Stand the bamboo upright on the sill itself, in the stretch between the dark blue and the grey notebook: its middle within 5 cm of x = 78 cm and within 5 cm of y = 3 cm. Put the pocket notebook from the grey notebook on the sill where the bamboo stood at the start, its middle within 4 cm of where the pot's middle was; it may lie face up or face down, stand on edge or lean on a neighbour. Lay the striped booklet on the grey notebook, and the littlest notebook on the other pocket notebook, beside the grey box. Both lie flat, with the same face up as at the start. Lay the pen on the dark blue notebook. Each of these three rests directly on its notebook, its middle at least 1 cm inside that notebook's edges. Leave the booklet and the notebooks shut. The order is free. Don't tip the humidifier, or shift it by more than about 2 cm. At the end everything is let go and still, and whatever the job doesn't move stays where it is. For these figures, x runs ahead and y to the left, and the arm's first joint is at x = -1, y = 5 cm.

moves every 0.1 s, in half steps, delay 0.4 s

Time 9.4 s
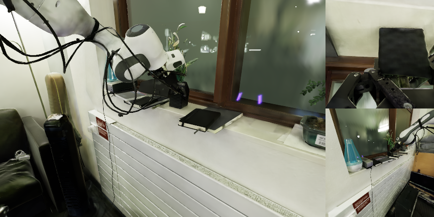C521 R517560436539576553420499560065e409476334

R496498500
R496498498
R496498498
R496498498
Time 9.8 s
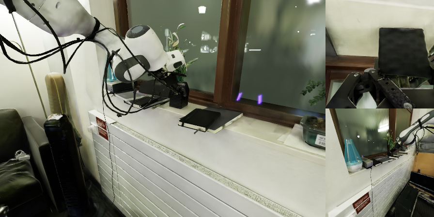C521 R517560436539575554419499559065e409476334

R496498498
R496498498
R496498498
R498498498
R498498498
R498498498
R498498498
R498498498
R498498498
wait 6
R500498500500500500523
R500496500500500500523
R500496500500500500523
R500500500500500500515
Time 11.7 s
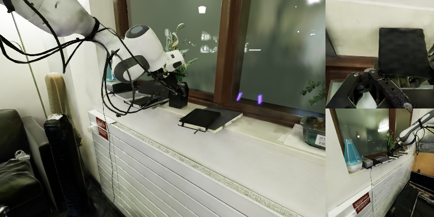C521 R516560436539575554419499559065e409475333

R488490486498500502506
R478476470
R465452454
R455434439
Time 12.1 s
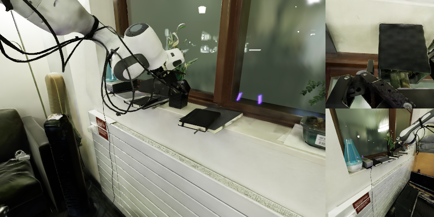C521 R517558436539574555419499559088e408475332

R451436419494498504493
R449446403492498506493
R456468367488498510477
R462486339486498512482
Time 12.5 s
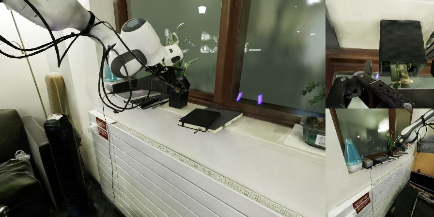C521 R515552433540573555419500559088e405471328

R472498320484496514463
R483502310482494512470
R497504310478492514480
R511506312474492516491
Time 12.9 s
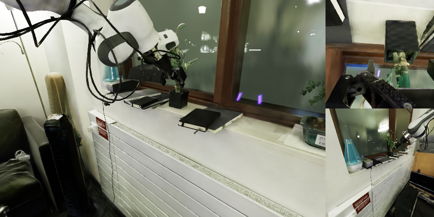C521 R510543418539575553420499559073e398465317

R524506326472492518500
R536506338474492516500
R536506378478492514500
R533504410482494510500
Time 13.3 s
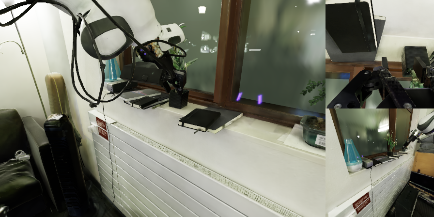C521 R510544390532582547419498559043e391461304

R525502452486494506500
R520500478488496502500
R518500492490496502500
R518500494492496500500
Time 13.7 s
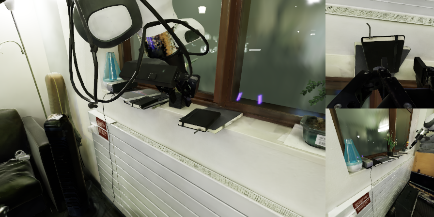C521 R513545368525588540418497557044e390461299

R518500494492498500500
R518502494492498500500
R518502494494498500500
R514502496
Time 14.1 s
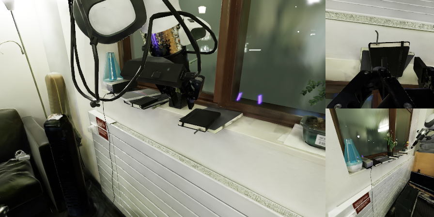C521 R513544366524589539418497557044e390461299

R510502496
R506502498
hold
hold
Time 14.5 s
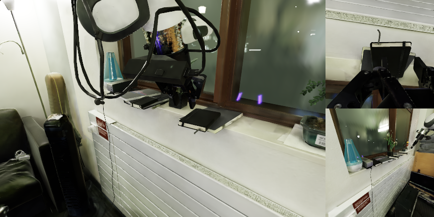C521 R515544366524590537417499555044e391461299

R496498500
R496498500
R496498500
R496498500
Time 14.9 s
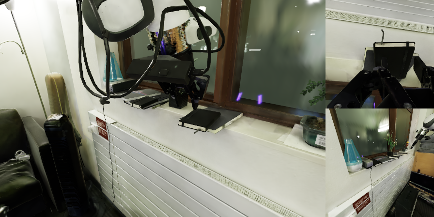C521 R516545366524590536417500556044e392461300

R496498500
R496498500
R496498500
R496498500
R496498500
R496498500
R496500500
R496500500
R496502500
R496502500
R500528502
R504552506
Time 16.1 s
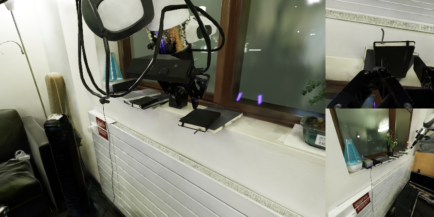C521 R516544366524590536417499556044e392461300

R508576510
R518592516
R524588516
R524580516
R524562514
R524546514
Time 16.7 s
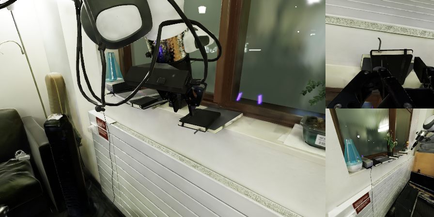C521 R514552365521591536416498555044e393461302

R526530518502502494500
R528520522502502494500
R532512530502502494500
R537506537502502494500
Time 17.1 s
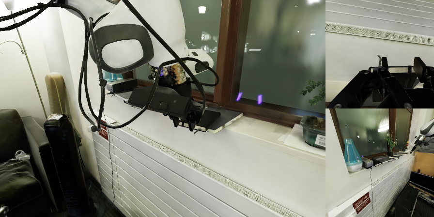C521 R515563366521591536416498555044e397462305

R545504545502502494500
R551504553502502494500
R559506563502504494500
R563508571
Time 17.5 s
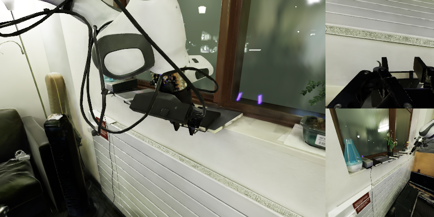C521 R515564368520591536416498554044e399463307

R563508571
R561510569
R549510555
R537510541
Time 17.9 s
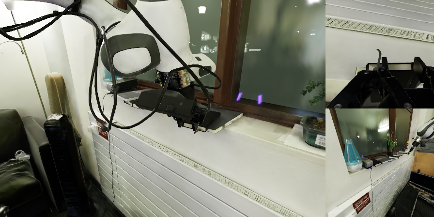C521 R519564373521591536416499553044e401464311

R528510528
R522508520
R518506518
R516506516
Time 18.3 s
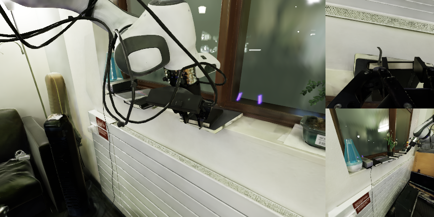C521 R524564379523591535416500554044e405467315

R512506512
R508504508
R504502504
hold
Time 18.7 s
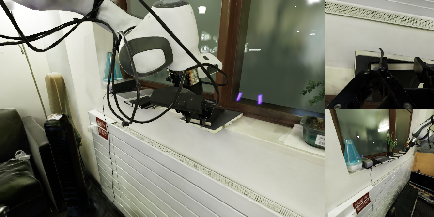C521 R526565381523590536416499555044e407468317

hold
R498496498
R498496498
R498496498
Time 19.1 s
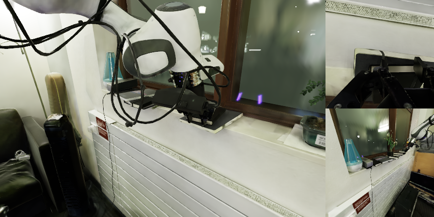C521 R527566382523590536417499555044e408468318

R498496498
R498496498
R498496498
R498498498
R496498498
R496498498
R496500498
R496500498
R496500498
R496502498
R496502498
R496502498
R498502498
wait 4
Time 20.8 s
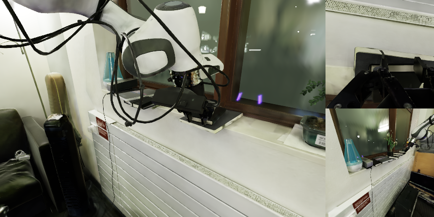C521 R527565382523590536417499556044e408468317

R496488492
R492476486
R490452486
R488432484
R488440494492484496496
R486456506488468492500
R488476520482450486491
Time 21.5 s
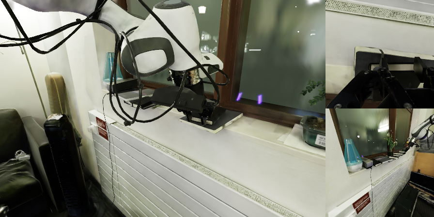C521 R527563382524590537417499556044e406467316

R492492532478440482494
R495500542476434480490
R501502546474430478495
R507504548474430478491
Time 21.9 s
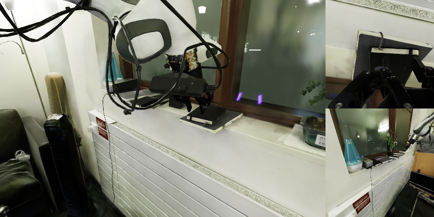C521 R525554383526589538410508543036e403466314

R511506548474430476495
R513508548474430476490
R513510548474430476495
R515508548474430476491
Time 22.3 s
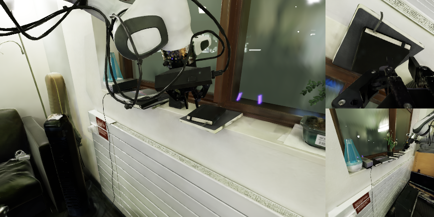C521 R523553389526589537404522515027e403466315

R517508548474430476495
R517508548474430476489
R517508548474430476495
R517512544474430476490
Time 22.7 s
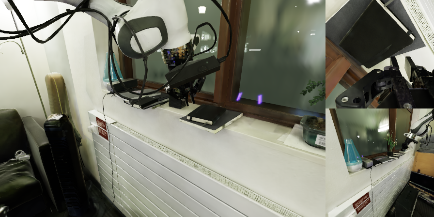C521 R523553396526589537409535480018e405467317

R517514540474432478495
R518522530478444482493
R520528524482458488500
R520544512486474494500
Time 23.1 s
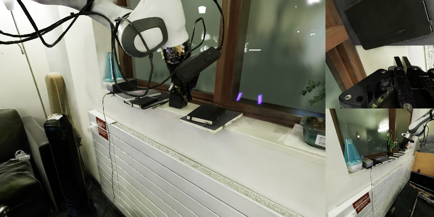C521 R523552404527589537427544447007e406469320

R520558506490484498500
R520560502492492500500
R522556500496494500500
R526546496
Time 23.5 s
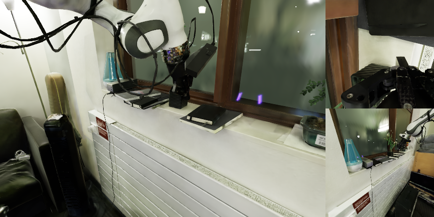C521 R523554409527589537446545429000e408470322

R528538494
R532528490
R536522489
R542518485
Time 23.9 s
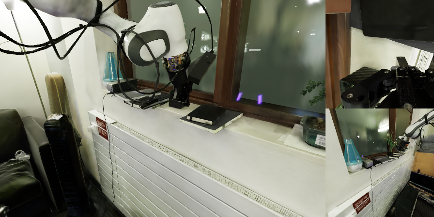C521 R523561409525590535448543426000e410472324

R550516483
R562514477
R570514471500496502500
R576512467
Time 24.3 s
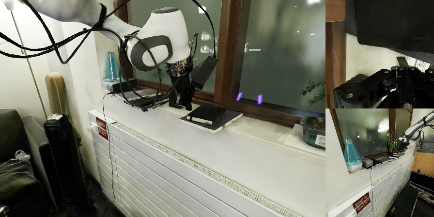C521 R526563406526590535448543426000e413473324

R578514465500494504500
R576514465500492506500
R574514467502492506500
R574516469502492506500
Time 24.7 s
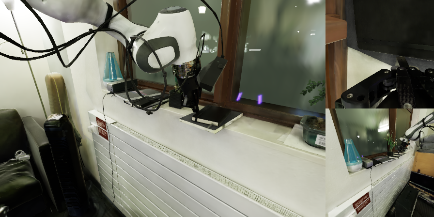C521 R533563401527590535449544426000e415474324

R574518469502492506500
R570524471500492506500
R566526475500494506500
R562526477502494506500
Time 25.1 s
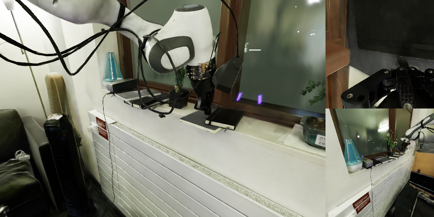C521 R543563394527590535451544425000e420477324

R558522479502494508500
R556518479502494508500
R556514479502496506500
R558514479502496506500
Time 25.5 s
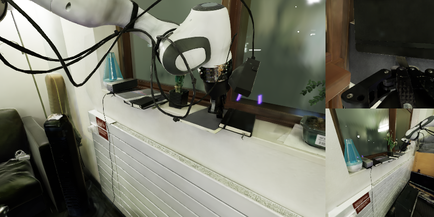C521 R552565388527590535452544424000e426481323

R556514479502496506500
R554516479502494506500
R552516481502494506500
R540518489504494506500
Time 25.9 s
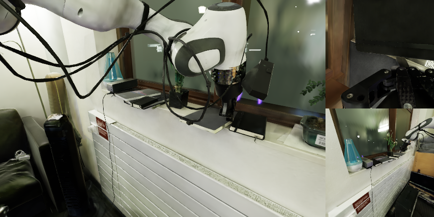C521 R558565385527590534451544424000e430484323

R526520494504496506500
R516522500502496508500
R510524500502496508500
R508524500502496508500
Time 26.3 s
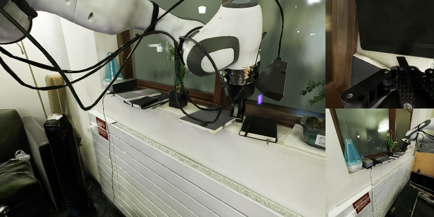C521 R564564381527590535452544424000e434487322

R506524500502496508500
R506524498500496506500
R506524498
R506524498
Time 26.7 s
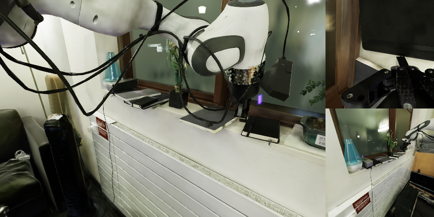C521 R565564381526590535452544424000e435489322

R506524498
R506524498
R504524498
R504524498
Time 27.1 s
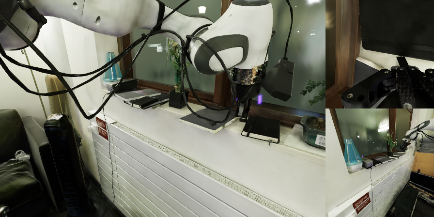C521 R565564381525590536452544424000e436490322

R502524498
R502524498
R500512500
R496500502
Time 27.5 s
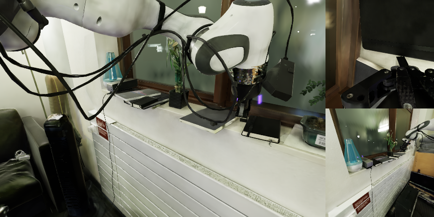C521 R566564382525590536452544424000e436490322

R490490506
R484478510
R478452510
R474428508
R436412497
R398408487
R356416482
R322426480496502504500
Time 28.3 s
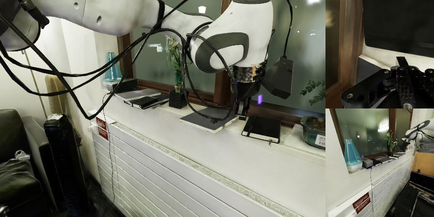C521 R565561383524590537453544424000e435488322

R310438497496514500514
R310450513496526496506
R315462541496536490510
R321470564496540488500
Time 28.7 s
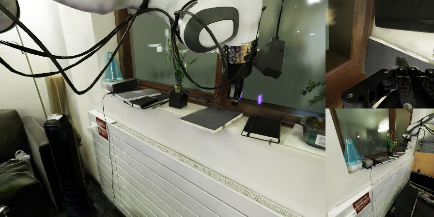C521 R550547385523589538453545424002e423478319

R327472576498542486512
R335472580500542486507
R345470580502544484512
R353468578502544484507
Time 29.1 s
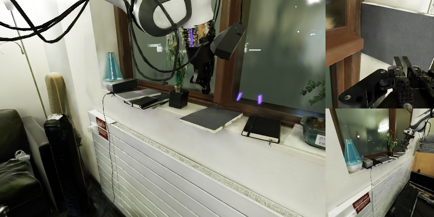C521 R530540393530590533445544430014e407468315

R361472578504544482512
R365476580504544484507
R371488574504544482513
R377496570504542480507
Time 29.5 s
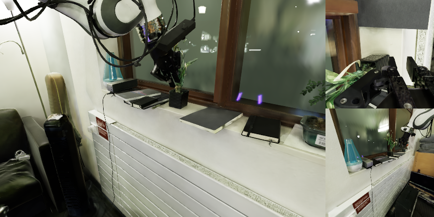C521 R506537409541588524434546441028e395463313

R389502568512534464506
R399506567523526450500
R405520567527520440500
R403532565531516436500
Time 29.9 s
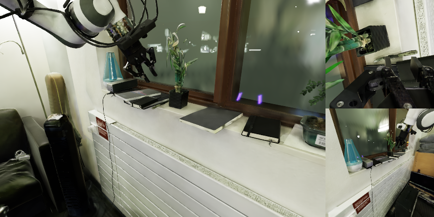C521 R485536424552584516428553455041e389462313

R405542565533514436500
R407544567533512434500
R409546571535512434500
R409546577535510432500
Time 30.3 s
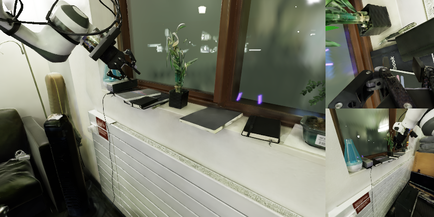C521 R469539435574565517441575469040e387463317

R413544579535508436500
R419542581533506438500
R441530571529506452500
R459522559522504464500
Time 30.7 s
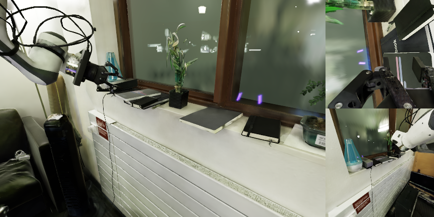C521 R454547444592534518469593483040e387467328

R483506544516502478500
R498490530512500486500
R504480520510498492500
R504476514508498494500
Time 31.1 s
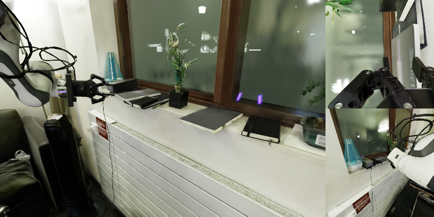C521 R441555452598506517495600495040e387476344

R502478512506498494500
R500480510506498494500
R500486506504498494500
R498492504
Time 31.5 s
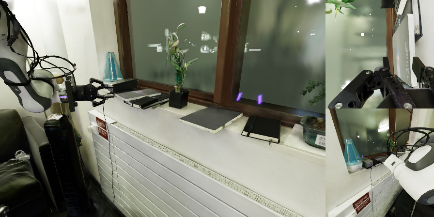C521 R442556454599504516497600498040e388480349

R498496502
hold
hold
hold
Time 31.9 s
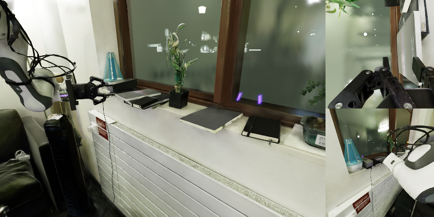C521 R442553456599501517499600500040e387480349

hold
R500524498
R498546498
R504558500
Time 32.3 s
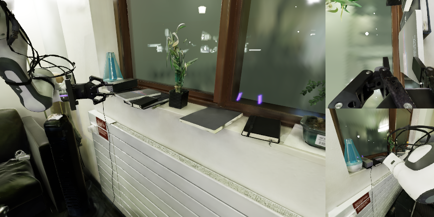C521 R442553456598500517500600500040e387481350

R512560502
R530542506
R546524511
R554508515
R558504517
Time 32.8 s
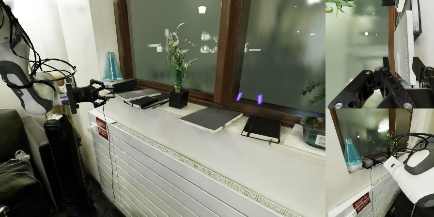C521 R442561455598500518500600500040e388483352

R552506519
R548510519500496508500
R532512516500496508500
R518512512498496508500
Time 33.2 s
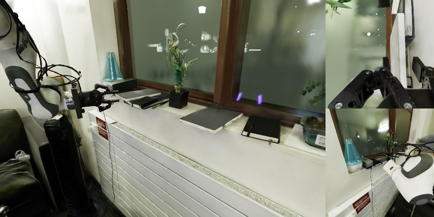C521 R449561456599498516502600500040e389485354

R508514512498496508500
R502514512498496508500
R502512510498496506460
R504512510498498506460
